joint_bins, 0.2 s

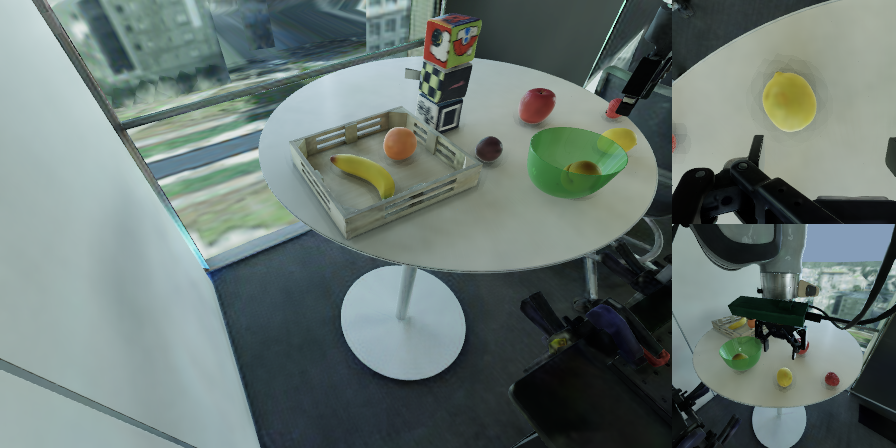R joints -14 3 -12 -137 2 140 -39, 445 -215 111, -2 0 -100, -23 97 0, 87. Camera 162 535 449, 63 -26 -73, -45 -89 -7

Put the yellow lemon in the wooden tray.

126 130 126 129 129 129 125 251
